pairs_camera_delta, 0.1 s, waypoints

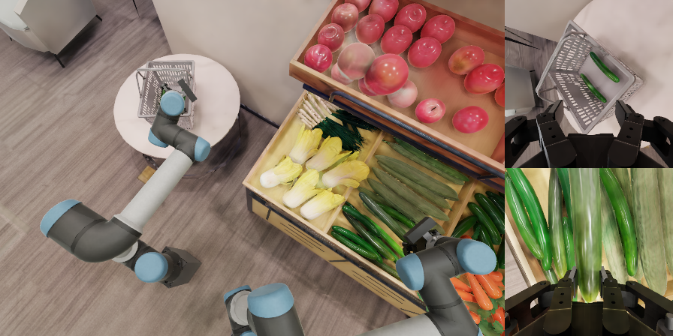R 544 257 842, 10 18 98, 78 -63 3, 23. L -341 -306 1065, -28 -33 90, 52 74 43, 62. Camera 1298, 0 -37 -93

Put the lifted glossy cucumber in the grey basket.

R: position x=-47 y=-34 z=-54 rotation rx=+4.0 ry=+5.8 rz=-2.7 grip=-23 | L: position x=+0 y=+0 z=+0 rotation rx=+0.0 ry=+0.0 rz=+0.1 grip=+1
